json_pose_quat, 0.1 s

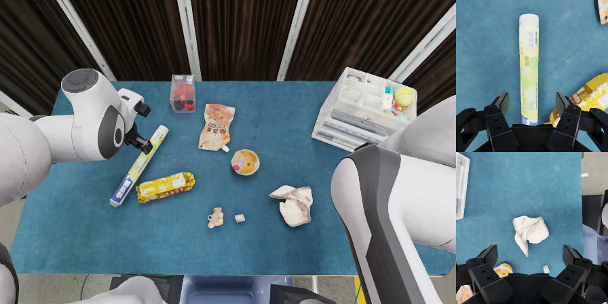R 329 -248 300, 0 2 -100, -100 3 0, 85. L 437 323 120, 0 -1 -100, -34 -94 1, 62. Camera 162 7 861, 36 4 -93, 12 -99 0
{"right": {"position": [0.329, -0.248, 0.300], "rotation": [0.008, -0.698, 0.716, 0.009], "gripper": 0.085}, "left": {"position": [0.437, 0.323, 0.120], "rotation": [0.004, 0.985, -0.173, 0.000], "gripper": 0.062}}

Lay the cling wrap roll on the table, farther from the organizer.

{"right": {"position": [0.325, -0.253, 0.305], "rotation": [-0.005, -0.704, 0.710, 0.013]}, "left": {"position": [0.437, 0.323, 0.122], "rotation": [0.003, 0.985, -0.174, 0.001]}}
